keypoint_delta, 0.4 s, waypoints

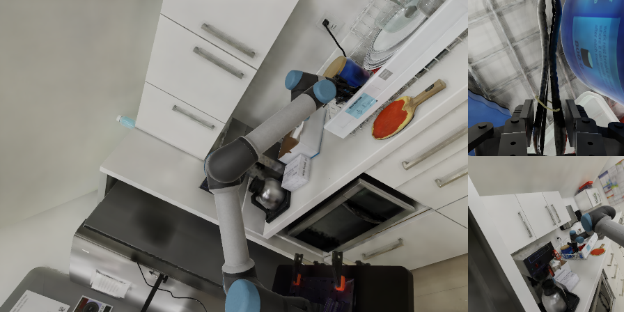R 163 481 1077, 29 93 25, 71 -38 59, 26. Camera 557, -29 15 95, 47 88 0

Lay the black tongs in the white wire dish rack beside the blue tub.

R494536503516492513480511483
